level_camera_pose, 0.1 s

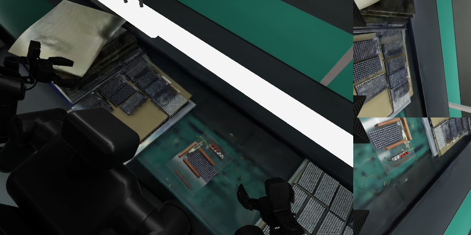R 274 784 185, -2 72 70, 98 -11 15, 108. L -414 762 646, 70 58 42, 51 0 -86, 108. Camera 1030, 0 87 49, 100 0 0
R568696296498572570598489515108 L397691411570558542551500414108

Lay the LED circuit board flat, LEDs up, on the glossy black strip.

R560707305484580558592491538108
